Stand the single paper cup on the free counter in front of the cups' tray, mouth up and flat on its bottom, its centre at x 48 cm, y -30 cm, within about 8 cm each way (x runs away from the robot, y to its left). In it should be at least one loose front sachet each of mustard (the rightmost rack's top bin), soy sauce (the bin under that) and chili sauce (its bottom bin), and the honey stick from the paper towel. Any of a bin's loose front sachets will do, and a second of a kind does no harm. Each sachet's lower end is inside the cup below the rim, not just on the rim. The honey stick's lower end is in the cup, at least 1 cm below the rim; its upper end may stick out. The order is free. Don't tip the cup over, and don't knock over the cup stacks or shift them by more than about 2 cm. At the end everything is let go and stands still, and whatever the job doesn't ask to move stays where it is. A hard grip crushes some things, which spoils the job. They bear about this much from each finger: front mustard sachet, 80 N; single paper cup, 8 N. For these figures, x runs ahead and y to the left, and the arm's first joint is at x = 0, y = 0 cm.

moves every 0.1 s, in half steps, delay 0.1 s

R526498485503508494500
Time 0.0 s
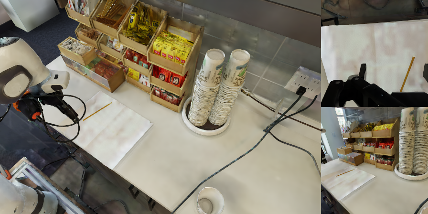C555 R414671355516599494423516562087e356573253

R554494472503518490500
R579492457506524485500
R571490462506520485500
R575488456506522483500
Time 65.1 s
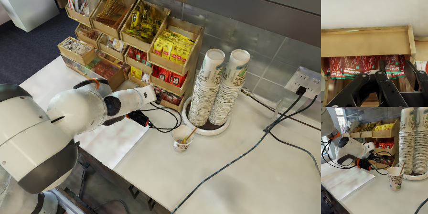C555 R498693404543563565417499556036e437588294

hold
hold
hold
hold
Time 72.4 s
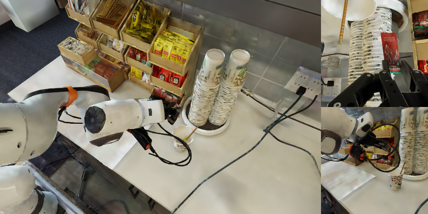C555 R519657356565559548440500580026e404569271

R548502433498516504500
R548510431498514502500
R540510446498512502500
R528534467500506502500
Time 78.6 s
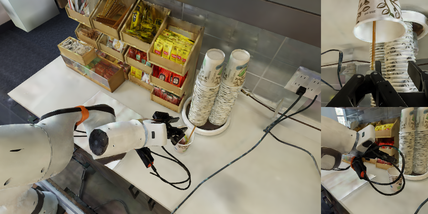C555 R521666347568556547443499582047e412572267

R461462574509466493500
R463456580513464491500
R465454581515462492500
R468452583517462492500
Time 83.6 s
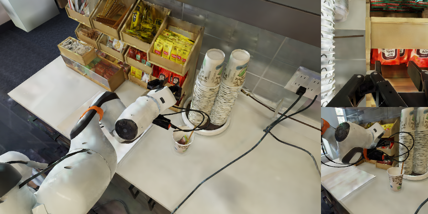C555 R515657392543536583411500546047e439595257

R524514533
R525512531
R523512529
R524510523
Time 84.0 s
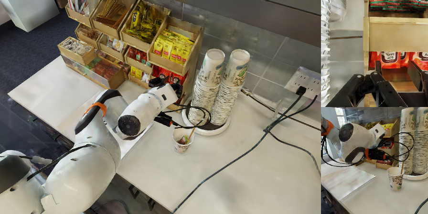C555 R517659395543537583411500546047e441596261

R522512523
R522512523
R520514522
R518512518
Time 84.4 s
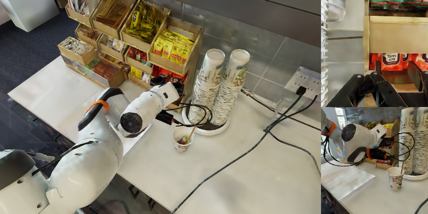C555 R518659397543537582411501546047e442596263

R517510514
R515508510
R513508510
R513508510
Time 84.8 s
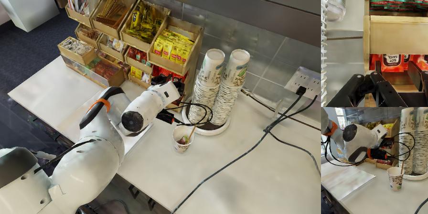C555 R519660398543537582411501546047e443597264

R509506509
R507504507
R504502504
hold
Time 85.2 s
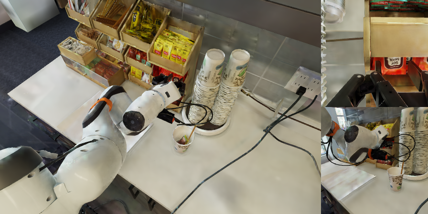C555 R520661399543536582412499547047e444598265

hold
R502498496
R502498496
R502496496
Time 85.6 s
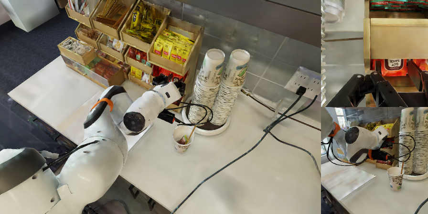C555 R520661399543536583412500547047e445599265

R502496496
R502498496
R502498496
R502496496
R502498496
R502498496
R502498496
R502498496
R502498496
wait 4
R498500498500500500494
R498500498500500500494
hold
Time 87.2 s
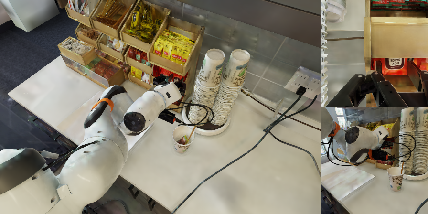C555 R521660399544536582412500547044e444599265

R494500503
R494500503
R494500503
R494500503
R494500503
R494500503
R494500503
R494500503
R494500503
R494500501
R496500502
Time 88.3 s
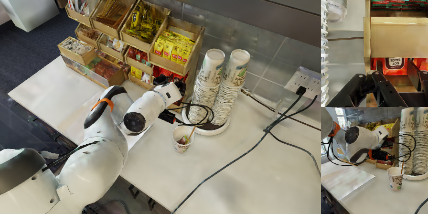C555 R520660399544536583412500547043e444599265

hold
hold
R498500500500500500505
R498500500500500500505
R498500500500500500505
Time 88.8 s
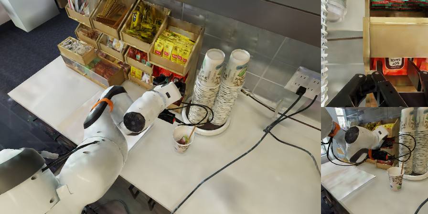C555 R520660399544536583412500547049e444599264

hold
R502502498
R502502498
R502502498
R502502498
hold
hold
R500502498
R500500496
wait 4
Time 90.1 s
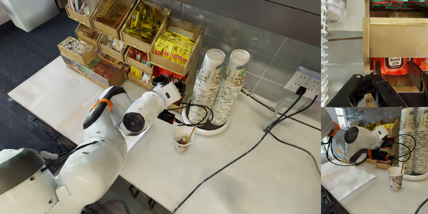C555 R520660399544536583412500547049e444599264

hold
R500500502500500500492
R500500502500500500492
R500500502500500500495
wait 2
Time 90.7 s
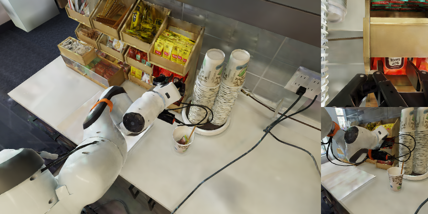C555 R520660399544536583412500547041e444598264

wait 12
R500488500
R502476500502500498500
R500458498508500497500
R500442496513500493500
R499446490515500494500
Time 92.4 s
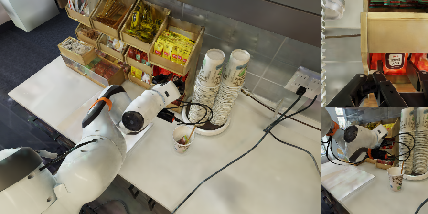C555 R520657400544534583412500547042e444598264

R498458484515498494500
R494470481515498494500
R490476481515498496500
R487480476512498497500
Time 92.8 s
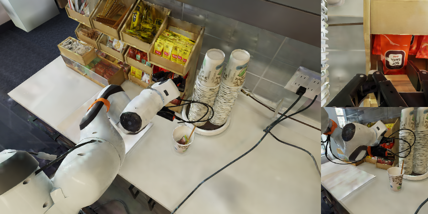C555 R520652398546529584412501548042e443598262

R483482474510496499500
R481484470508496499500e498528443
R480484467508498499500
R476486461502496500500
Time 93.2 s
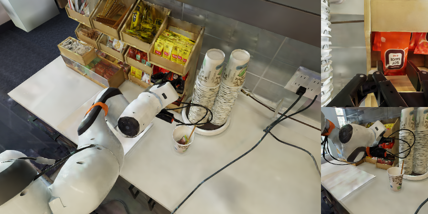C555 R518651395546527585412500548042e442599258

R476488461498496502500
R478488461494496501500
R481492470494496501500
R483496474492498501500
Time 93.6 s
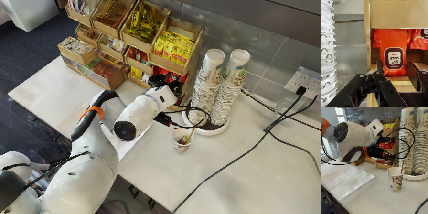C555 R516649391545528585412499548041e439598254

R483498476492498503500
R483498476490498503500
R485498474489498505500
R485498472489498507500
